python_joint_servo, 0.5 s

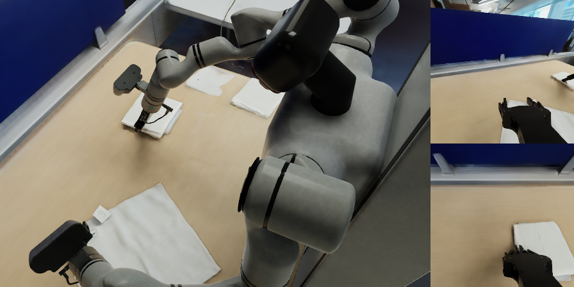R joints 69 116 -117 -28 -143 -52 218, 517 -94 36, 43 1 -91, 4 -100 0, 9. L joints 2 -121 60 95 126 63 -129, 423 319 135, 79 -23 -57, -27 -96 1, 64. Camera -9 432 878, 27 -54 -80, -90 -44 0
right.servo_j([1.206, 2.033, -2.040, -0.496, -2.495, -0.902, 3.799])
right.gripper.move(0.009)
left.servo_j([0.040, -2.119, 1.046, 1.664, 2.192, 1.091, -2.256])
left.gripper.move(0.064)

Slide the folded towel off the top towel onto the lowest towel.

right.servo_j([1.206, 2.028, -2.041, -0.513, -2.496, -0.912, 3.803])
right.gripper.move(0.037)
